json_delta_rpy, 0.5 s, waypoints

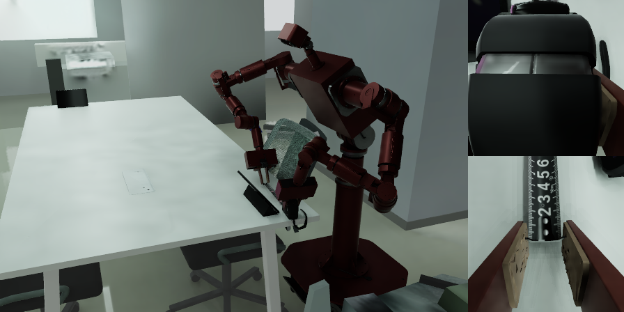R 255 -60 25, 4 57 -82, 100 -9 -1, 21. L 284 253 54, -7 -48 -88, -99 13 1, 43. Camera 1042 1675 839, -32 -88 -34, -94 34 0

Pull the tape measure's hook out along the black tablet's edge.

{"right": {"position": {"x": 1.2, "y": 17.4, "z": 14.9}, "rotation": {"roll": -0.2, "pitch": -0.4, "yaw": 1.9}, "grip": 0.00}, "left": {"position": {"x": -12.0, "y": -24.0, "z": 17.5}, "rotation": {"roll": -0.4, "pitch": -0.2, "yaw": 2.0}, "grip": 0.00}}
